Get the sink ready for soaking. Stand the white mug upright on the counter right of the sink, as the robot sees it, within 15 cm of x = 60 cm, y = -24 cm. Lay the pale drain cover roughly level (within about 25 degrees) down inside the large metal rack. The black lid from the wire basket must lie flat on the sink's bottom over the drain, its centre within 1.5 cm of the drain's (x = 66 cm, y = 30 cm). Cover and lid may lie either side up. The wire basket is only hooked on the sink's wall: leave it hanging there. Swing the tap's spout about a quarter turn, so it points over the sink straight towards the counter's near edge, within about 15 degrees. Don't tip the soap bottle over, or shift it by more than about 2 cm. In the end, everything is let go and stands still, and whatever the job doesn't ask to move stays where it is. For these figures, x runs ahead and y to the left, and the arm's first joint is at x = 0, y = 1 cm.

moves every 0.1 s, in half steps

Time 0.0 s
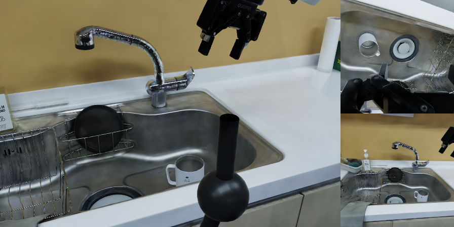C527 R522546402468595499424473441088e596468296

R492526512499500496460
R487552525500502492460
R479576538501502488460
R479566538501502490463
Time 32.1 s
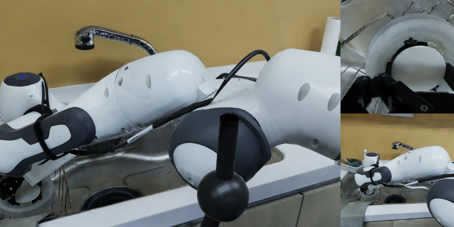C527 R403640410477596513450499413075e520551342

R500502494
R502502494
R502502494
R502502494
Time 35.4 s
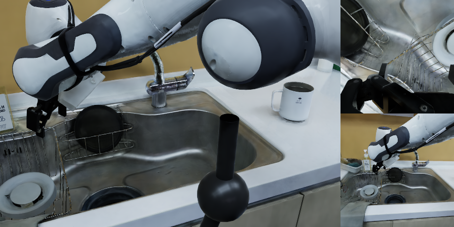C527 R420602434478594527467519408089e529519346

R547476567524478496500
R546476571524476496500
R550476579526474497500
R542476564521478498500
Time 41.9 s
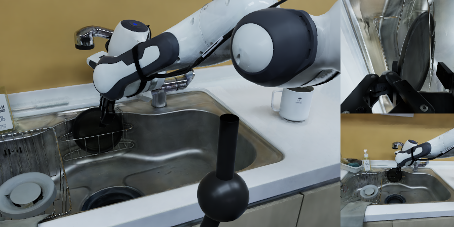C527 R444615471463588530519538410060e545531366

R514500466489498495500
R513500468491498495500
R515500471491498495500
R513504477493498496500
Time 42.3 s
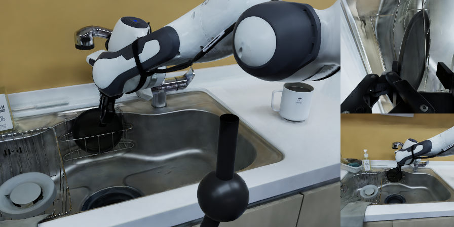C527 R444614468464589527519535409060e545529366

R511510482
R507512490
R503512497
R501512498
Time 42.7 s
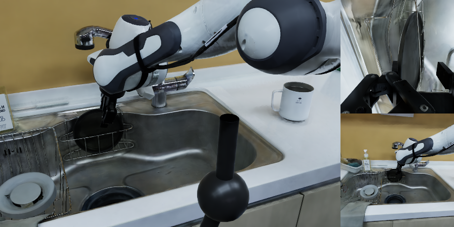C527 R446614467465590525520534408060e546526366

R498512499
R498512499
R498512499
R498512499
R498512499
R498512499
R498512499
R498512499
R498510499500502500460
R498510499500502500460
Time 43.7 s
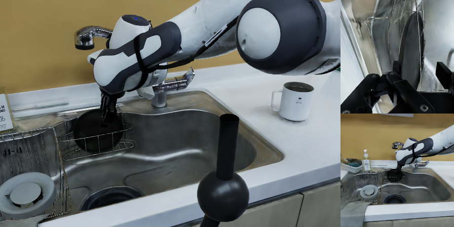C527 R446613467464590526520535408054e546526366

R499510498500502500460
R499516489498500499460
R499522483497500497461
R497520481495500496470
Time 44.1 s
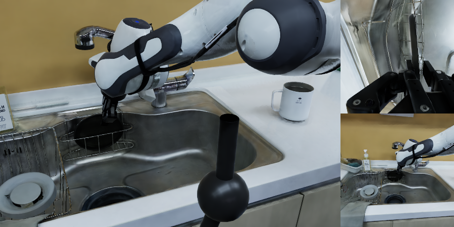C527 R447616466465590525520534408017e546526366

R492494498500500500479
R493480504501502502487
R494488498500500500489
R495490496500500500490
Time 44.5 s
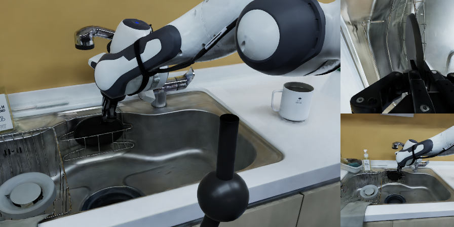C527 R446616466465590526520534408011e546526366

R500462485504500501490
R508434473507502504490
R517406461511502505490
R526388453513502506490
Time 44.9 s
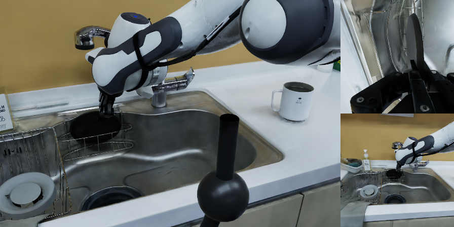C527 R445609463463589527520536409010e547520364

R534390445504510507490
R542396441496518507490
R542426446483528510490
R539452451473534509490
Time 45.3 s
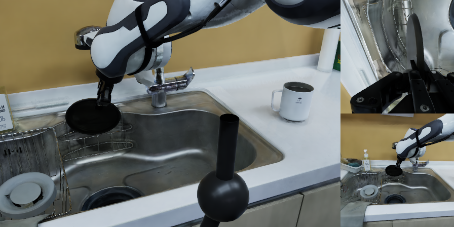C527 R447597455463589526511532406010e550507358

R535478456467536507491
R527488462462536508491
R522492467462536508491
R517492469462538510491
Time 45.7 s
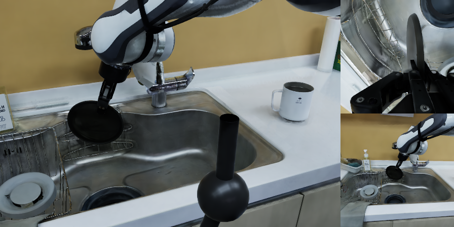C527 R450598447465592514493512401010e552503357

R514490473462538510491
R511488474462538510491
R511488476462538510491
R510490480462538510491
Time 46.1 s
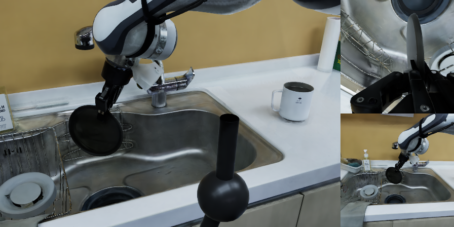C527 R451599440463593500475490404010e553502357

R511496482462538510491
R511500482462538510491
R511510484462538510491
R509522484462538508491
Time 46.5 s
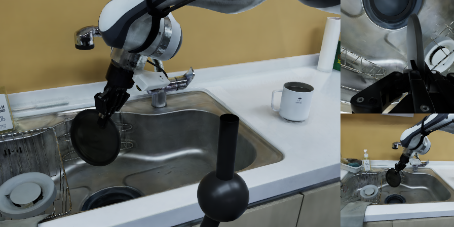C527 R453601435459591488459470414010e555503358

R508536486462538508491
R508546486462538510491
R510562488462538510491
R513574491462538510491
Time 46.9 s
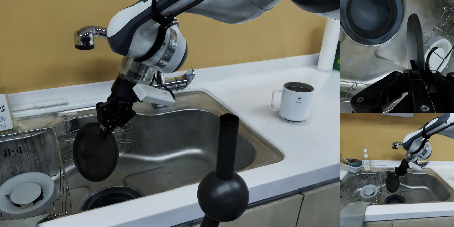C527 R454609429454586477446452431010e556505361

R510556501473530507491
R509560507477528506491
R504564507479528507491
R504568509479528509491
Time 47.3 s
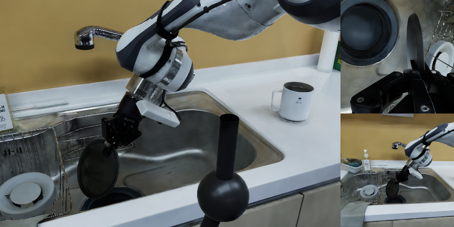C527 R456618426450581470440443445010e557509364

R505574512481528507491
R505572518484526506491
R504564522488524507491
R500550523492522506491
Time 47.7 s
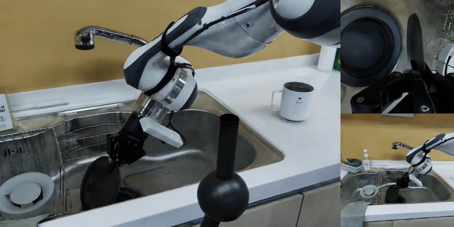C527 R457631422445576465436435459010e558516368

R498536529495520505491
R496528530499516504491
R495522534503512505491
R494518536505510504491
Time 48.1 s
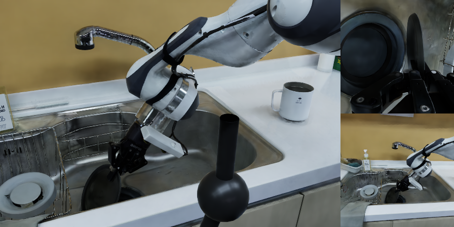C527 R458636421444574464435433464010e558519370

R495518538505510504491
R495518540505508504491
R495520540507508504491
R494518542507508504491
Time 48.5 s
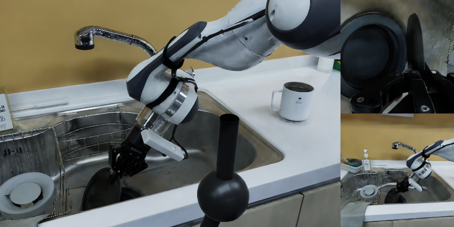C527 R458639420444574464434433465010e558520370

R494514542507508504491
R492508541507508504491
R492504541507508504491
R493500540509508505491
